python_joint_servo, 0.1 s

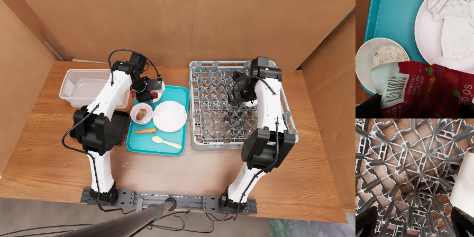R joints -8 119 114 -75 -6 -28, 449 -296 178, 21 7 -98, 35 -94 1, 77. L joints -11 126 117 -68 12 64, 465 121 144, 16 -25 -95, -97 -22 -10, 59. Camera 35 -36 872, 40 2 -92, 6 -100 1
right.servo_j([-0.146, 2.082, 1.998, -1.310, -0.112, -0.480])
right.gripper.move(0.077)
left.servo_j([-0.200, 2.205, 2.038, -1.186, 0.216, 1.122])
left.gripper.move(0.059)

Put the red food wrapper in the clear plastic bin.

right.servo_j([-0.055, 1.954, 1.827, -1.260, -0.083, -0.526])
right.gripper.move(0.071)
left.servo_j([-0.112, 2.109, 1.934, -1.096, 0.215, 0.969])
left.gripper.move(0.055)
